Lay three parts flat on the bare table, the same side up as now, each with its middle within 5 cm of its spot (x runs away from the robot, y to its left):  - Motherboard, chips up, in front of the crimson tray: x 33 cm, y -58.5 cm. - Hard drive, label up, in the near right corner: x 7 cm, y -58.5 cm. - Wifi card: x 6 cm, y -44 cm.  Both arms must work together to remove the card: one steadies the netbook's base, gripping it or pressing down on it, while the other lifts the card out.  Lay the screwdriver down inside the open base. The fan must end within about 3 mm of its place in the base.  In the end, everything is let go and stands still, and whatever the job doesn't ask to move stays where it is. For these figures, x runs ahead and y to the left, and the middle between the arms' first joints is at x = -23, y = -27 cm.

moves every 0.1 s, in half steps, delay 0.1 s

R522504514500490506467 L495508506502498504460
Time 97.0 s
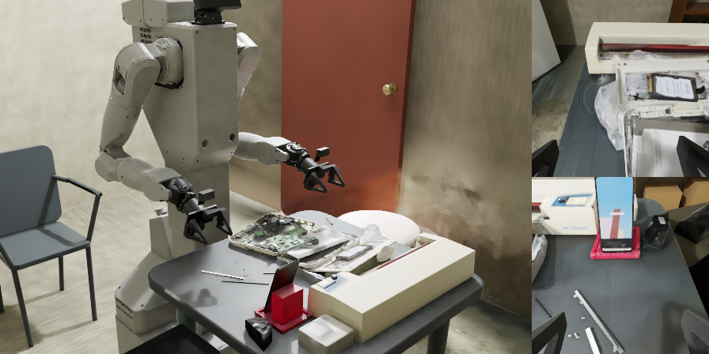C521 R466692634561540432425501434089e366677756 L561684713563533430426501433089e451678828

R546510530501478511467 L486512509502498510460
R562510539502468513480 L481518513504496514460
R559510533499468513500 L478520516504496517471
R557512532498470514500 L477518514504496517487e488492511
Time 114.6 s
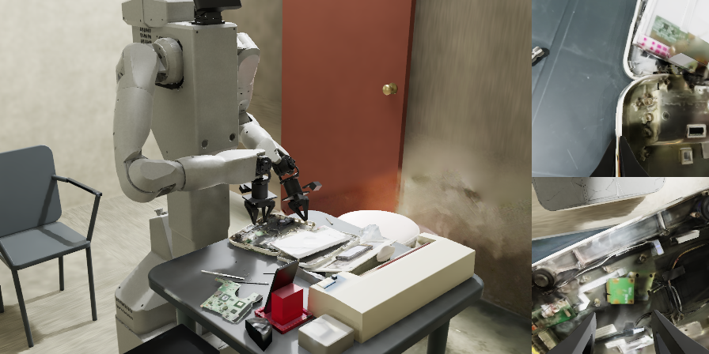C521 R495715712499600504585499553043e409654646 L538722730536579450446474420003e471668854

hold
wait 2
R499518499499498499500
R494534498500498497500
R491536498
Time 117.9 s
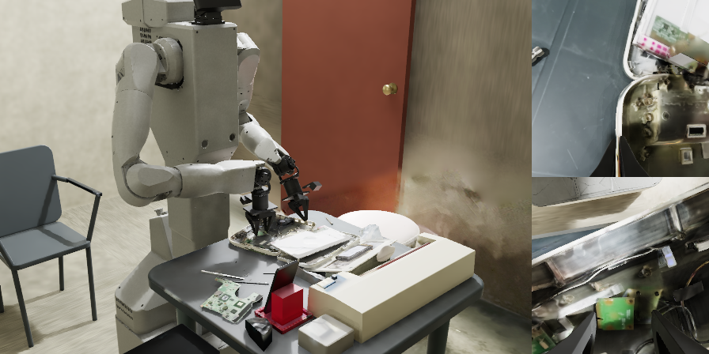C521 R497725711502600504584496553038e406659650 L538722730536579450446474420003e471668854

R496502504501500501490
R497502503501500501494
R497502503501500501494
R497502503501500501494
R497488503501500501504
R496474502
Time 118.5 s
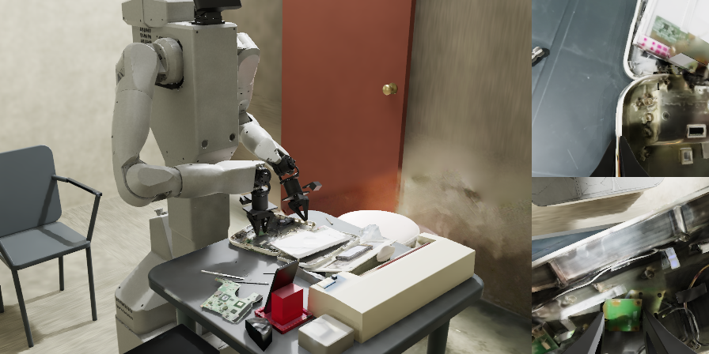C521 R496726711502600503584497554030e405659650 L538722730536579450446474420003e471668854

R494456498
R493440493
R497432492 L503500503
R502428489 L510500506
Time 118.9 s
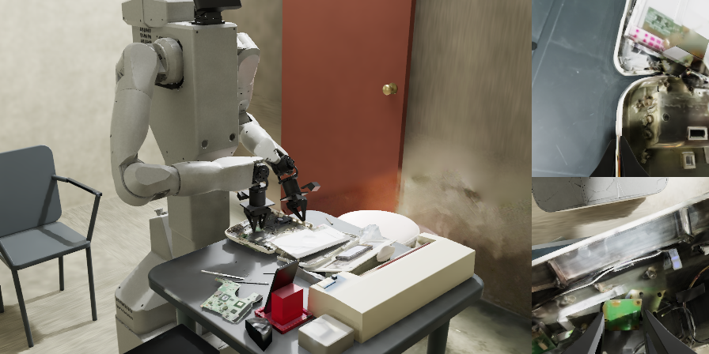C521 R493718712499600505584498554023e404657648 L536722729534579449445473421003e471668854

R506456484 L507500504
R505482486e503484484 L506502502
R504494490e505488488 L503502503
R504494490 L503502503
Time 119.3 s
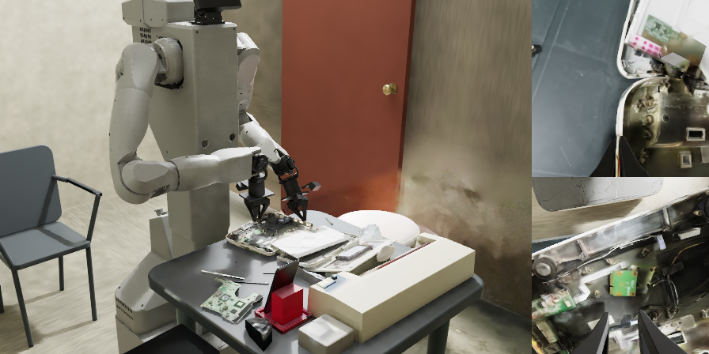C521 R493713712500600505584497554022e405655646 L537722729534579449445473421003e471668854

R506494490 L503502503
R506494490 L503502503
R504496493
R501496496
